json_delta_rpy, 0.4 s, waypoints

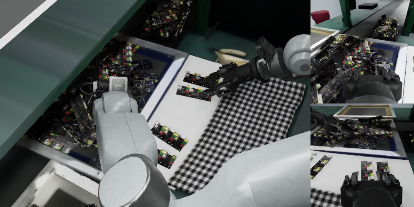R 380 -191 43, 75 16 -64, 21 -98 0, 54. L 582 -89 56, 40 -75 -53, -89 -46 -2, 49. Camera 149 550 889, 30 -56 -77, -88 -47 0

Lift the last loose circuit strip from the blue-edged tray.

{"right": {"position": {"x": 0.0, "y": 0.0, "z": -0.1}}, "left": {"position": {"x": 5.6, "y": -15.8, "z": -26.7}, "rotation": {"roll": 0.4, "pitch": 0.4, "yaw": -0.3}, "grip": 0.56}}
